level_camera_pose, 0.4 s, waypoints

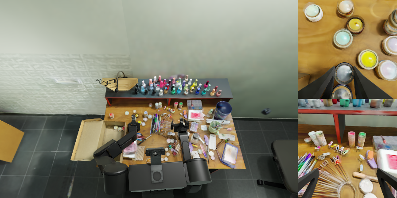R 216 1279 571, -7 37 93, 100 1 7, 99. L -155 1378 581, -5 81 59, 100 1 7, 31. Camera 1403, -2 85 52, 100 2 0
R554820393493537593600501507099 L461844395495581559600501507031

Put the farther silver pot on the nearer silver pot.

L460840397496581559600500507018
